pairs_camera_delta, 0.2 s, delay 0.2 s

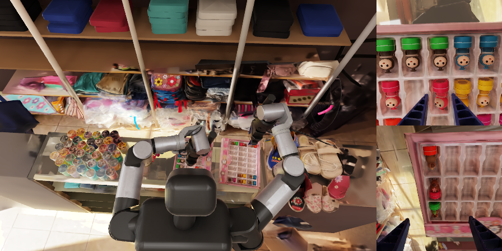R 336 71 1252, -6 48 88, -16 86 -48, 69. L 5 190 1268, -22 45 86, 13 -86 49, 28. Camera 1221, -1 -54 -84

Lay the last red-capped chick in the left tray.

R: rotation rx=-0.1 ry=+0.0 rz=+0.0 grip=+1 | L: position x=-19 y=-23 z=-22 rotation rx=-1.0 ry=-3.2 rz=-6.2 grip=+4
